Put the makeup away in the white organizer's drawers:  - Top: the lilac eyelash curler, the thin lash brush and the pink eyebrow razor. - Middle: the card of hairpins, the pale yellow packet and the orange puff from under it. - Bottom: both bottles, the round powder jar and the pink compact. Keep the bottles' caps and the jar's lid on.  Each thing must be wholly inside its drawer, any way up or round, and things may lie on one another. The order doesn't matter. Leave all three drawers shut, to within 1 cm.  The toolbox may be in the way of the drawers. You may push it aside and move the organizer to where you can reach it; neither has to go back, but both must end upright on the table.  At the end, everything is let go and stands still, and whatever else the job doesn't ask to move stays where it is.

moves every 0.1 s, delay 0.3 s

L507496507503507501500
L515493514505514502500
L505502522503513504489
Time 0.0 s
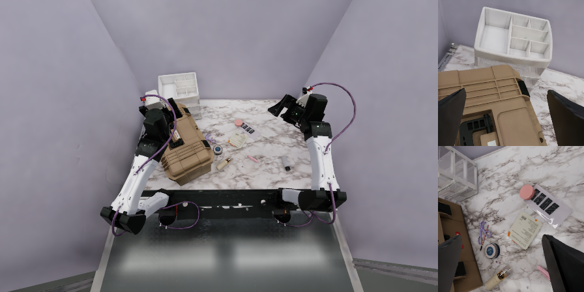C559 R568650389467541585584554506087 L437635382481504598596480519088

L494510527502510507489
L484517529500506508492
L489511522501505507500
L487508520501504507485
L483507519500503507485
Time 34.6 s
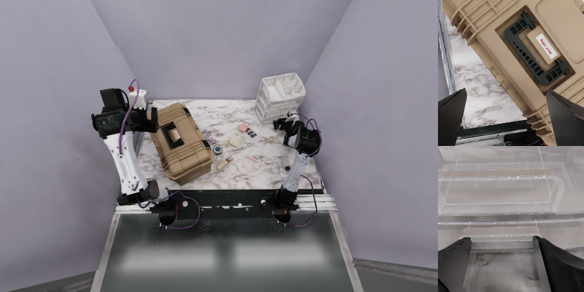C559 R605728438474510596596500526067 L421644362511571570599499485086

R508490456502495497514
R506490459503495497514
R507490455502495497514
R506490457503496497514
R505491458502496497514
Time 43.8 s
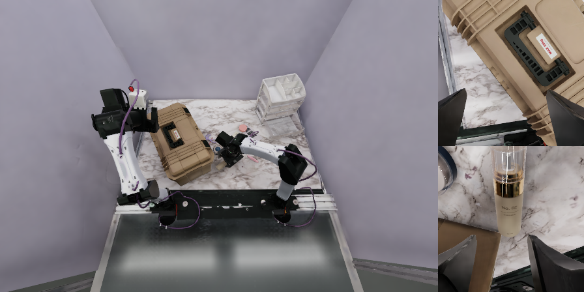C559 R506718351491598518563520425055 L421644362511571570599499485086

R504499500500501497500
R504499500
R503500500
R502500501
hold
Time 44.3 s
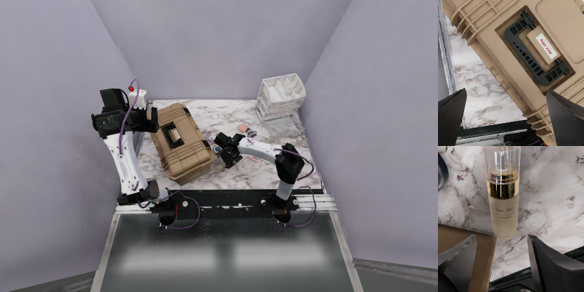C559 R506720350495599516563516424055 L421644362511571570599499485086

hold
hold
hold
R498503502
R498505504
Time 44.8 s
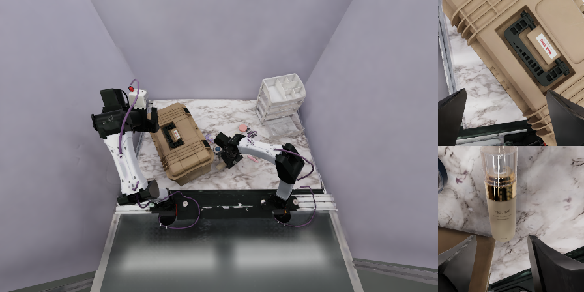C559 R507720350496599517563515424055 L421644362511571570599499485086

R495513511
R492520517502499502500
R494526517501499502500
R500527515501500501500
R507525510
R511526504499499499500
R512523500498499498500
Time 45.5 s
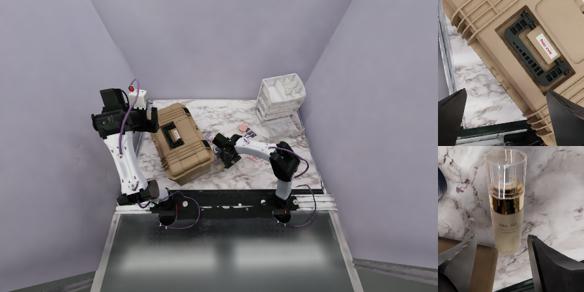C559 R505726354497599517562515423055 L421644362511571570599499485086

R510519500498499498500
R508514500498499498467
R508510499498498498467
R508509499498498499476
R507508499499498499489
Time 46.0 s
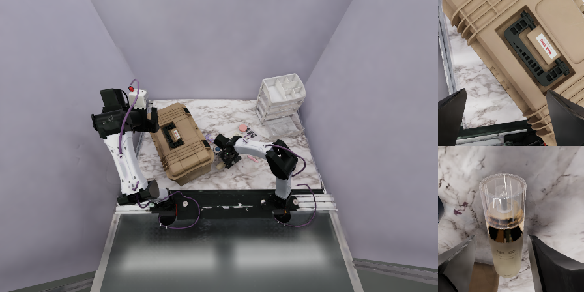C559 R507731355498599516562514422050 L421644362511571570599499485086

R507508499499498499489
R507508498498499499489
R510502493497499497490
R512495487495500495490
R518486477492502491490
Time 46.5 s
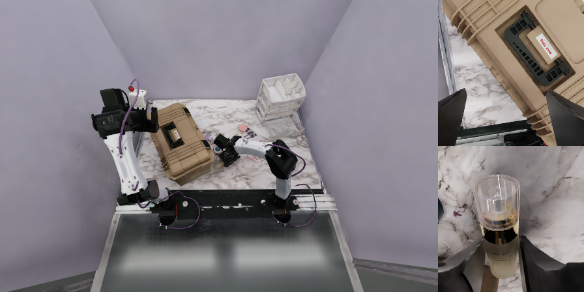C559 R507732355498599516562514423033 L421644362511571570599499485086

R524476469490503488490
R507460477496501495490
R483444492504499505490
R476447501507499510490
R481458503507500509490
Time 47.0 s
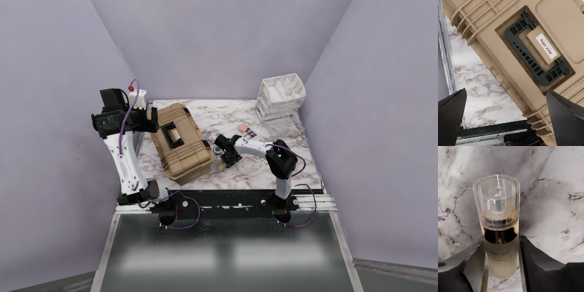C559 R511731351506599510563504422033 L421644362511571570599499485086

R493475500504501505490
R498485498502502503490
R497486499502502503490
R497486499502502503490
R497486499502501503490
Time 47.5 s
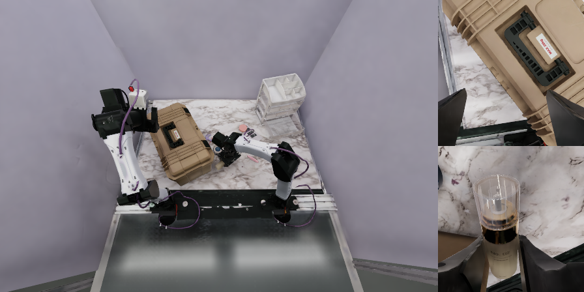C559 R507721350501599513565509424033 L421644362511571570599499485086

R498488500502501503490
R497491501
R497496501
R498500501
R498501501
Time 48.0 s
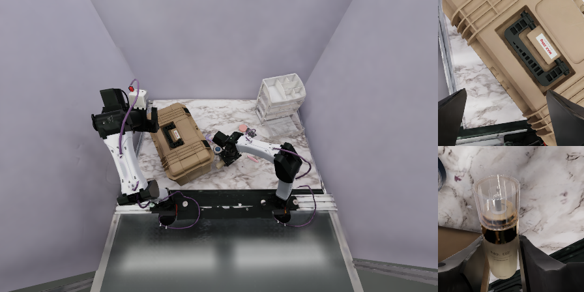C559 R507717350499599515563512423033 L421644362511571570599499485086

R499502501
R499502501
R499502500
R499502500
R499502500
R500502500
R500502500
R500503500
R500502500
R500502500
R500502500
R500502500
R500502500
R510500509502498501490
R520498519504497502490
R530496525505495503490
R541493528506494503490
R543488526507494504490
R541486522507495505490
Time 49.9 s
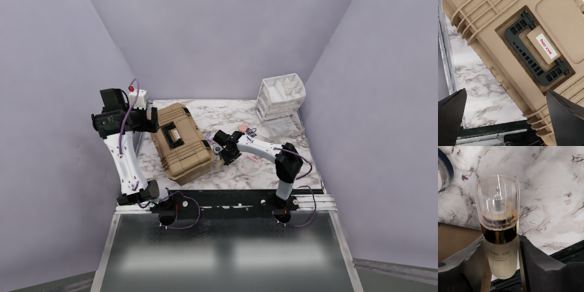C559 R509718354498599516563514424033 L421643362511571570599499485086

R540488520506496505490
R529492513504496504490
R529493513503496504490
R530493513503497505490
R536492516504498505490
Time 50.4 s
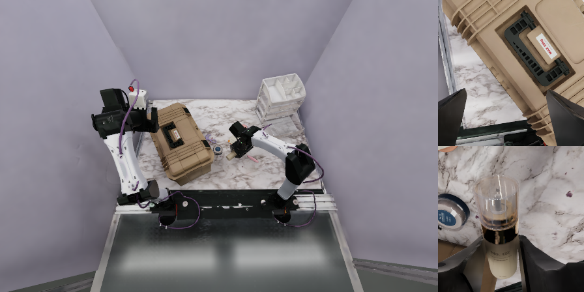C559 R526715365496597523562521424033 L421643362511571570599499485086

R529492512504498505490
R528490512504497505490
R527490513504497506490
R535490516504498506490
R529491513504499505490
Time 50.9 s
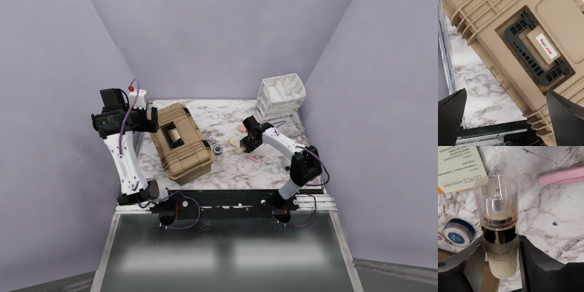C559 R538713372494596526561524424033 L421643362511571570599499485086

R527490512505498505490
R525489513506497505490
R531487517507498506490
R527488516507499505490
R526486518507499505490
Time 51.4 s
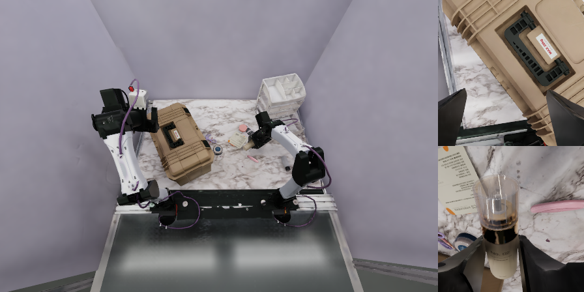C559 R549712378492596528557527423033 L421643362511571570599499485086

R524484521508498505490
R529482526509499506490
R525484525508500505490
R525488527507499505490
R523491527506499505490
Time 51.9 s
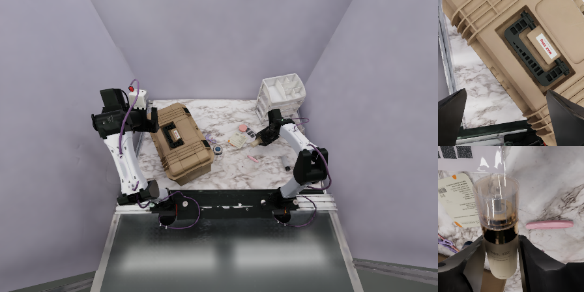C559 R563709384490594532553532421033 L421643362511571570599499485086

R529490532507499506490
R524490526507500504490
R523491527507499504490
R522491529507499505490
R527491535507499505490
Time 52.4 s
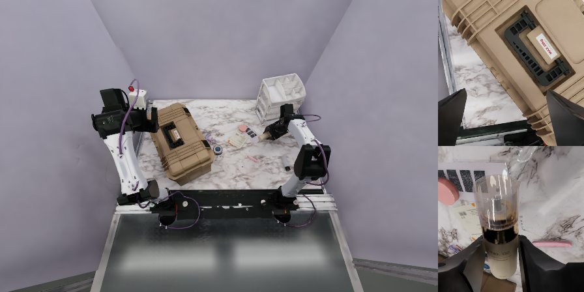C559 R574708392489593535548536420033 L421643362511571570599499485086

R523493527506500504490
R523494526505499504490
R521493527505499505490
R526492534505499506490
R530493536507501505490
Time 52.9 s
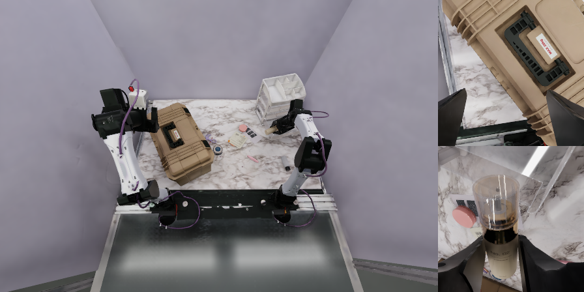C559 R584708402489592539544539419033 L421643362511571570599499485086

R529494534508500503490
R526492534509500502490
R519490529509499502490
R520495531511499501490
R521501533512500501490
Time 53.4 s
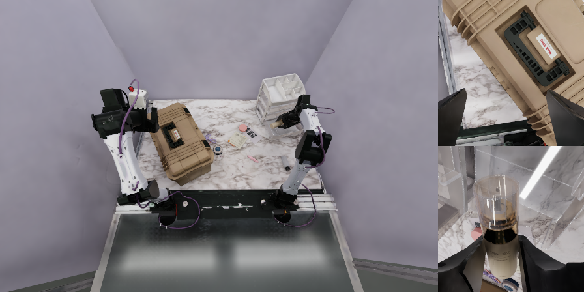C559 R595708415489590543540544419033 L421643362511571570599499485086

R520502533512500500490
R514513529511499500490
R507520521509498501490
R502516516508498501490
R499522508505498502490
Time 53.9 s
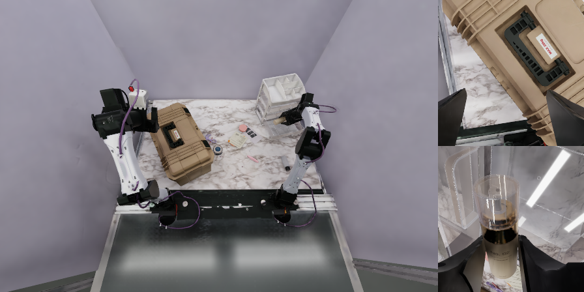C559 R603713425490587548537548421033 L421643362511571570599499485086

R497524504502498503490
R496523502502498503490
R496520502501498503490
R496517502502498503490
R496511503502498503490
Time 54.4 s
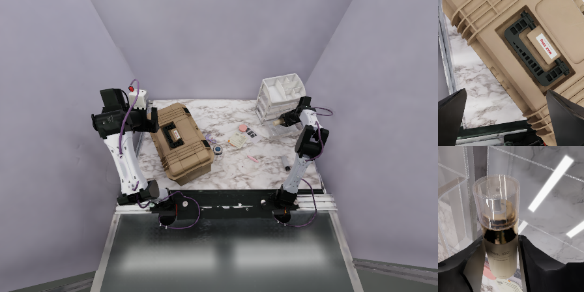C559 R603721427491586549538549421033 L421643362511571570599499485086

R495509502502498503490
R494509501502498503490
R493510499501497503490
R493511498501497503490
R493511498501498504490
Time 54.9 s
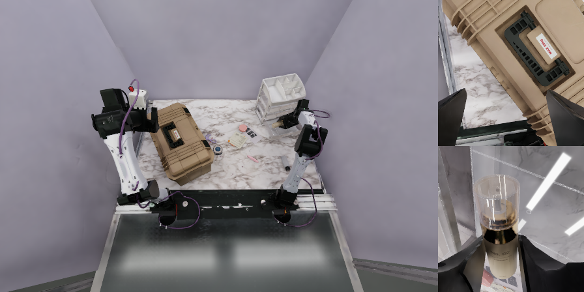C559 R603725427490587548537548421033 L421643362511571570599499485086

R493509499501498503490
R494506500501498503490
R494504501502498503490
R496502502502498503490
R496501502503498503490
